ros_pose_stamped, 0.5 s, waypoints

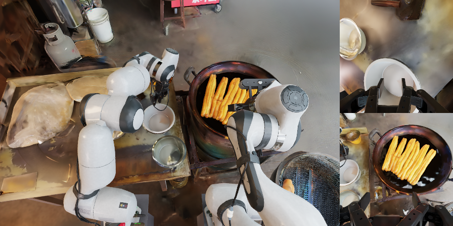R 348 -304 448, 48 1 -88, 0 -100 -2, 90. L 588 86 158, -22 29 -93, 62 -69 -36, 42. Camera -95 -13 1162, 52 2 -86, -1 -100 -2
right_pose: {position: {x: 0.3484, y: -0.3039, z: 0.4476}, orientation: {x: -0.969, y: 0.004, z: -0.245, w: 0.008}}
right_gripper: {position: 0.0896}
left_pose: {position: {x: 0.5880, y: 0.0856, z: 0.1582}, orientation: {x: -0.919, y: -0.349, z: 0.053, w: 0.176}}
left_gripper: {position: 0.0417}

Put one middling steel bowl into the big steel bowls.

left_pose: {position: {x: 0.5608, y: 0.2916, z: 0.1038}, orientation: {x: -0.898, y: -0.385, z: 0.083, w: 0.195}}
left_gripper: {position: 0.0420}
